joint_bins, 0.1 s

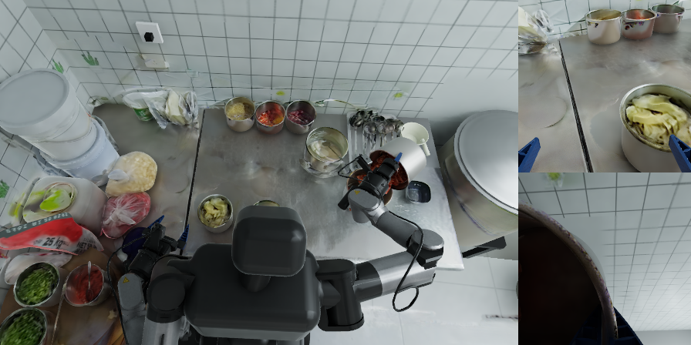R joints -41 -82 61 -106 21 78 -61, 513 -524 317, 79 -61 -4, 3 -3 100, 5. L joints 53 14 26 -133 -69 -42 -8, 239 319 203, 92 -26 -30, -28 -96 -2, 101. Camera -102 -18 1311, 46 2 -89, 5 -100 0

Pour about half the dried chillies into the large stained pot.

122 122 124 134 105 110 119 0 128 128 128 128 128 128 128 255
